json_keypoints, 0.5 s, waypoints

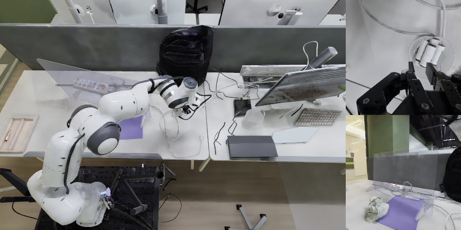R 521 -520 152, 11 6 -99, 87 48 13, 27. Camera 5 -464 1106, 44 1 -90, 1 -100 -1
{"arm": {"points": [507.4, -527.8, 270.7, 500.6, -531.9, 148.6, 541.7, -509.1, 154.8]}}

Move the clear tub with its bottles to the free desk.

{"arm": {"points": [519.6, -546.4, 270.0, 515.9, -547.7, 147.8, 557.8, -527.3, 155.4]}}
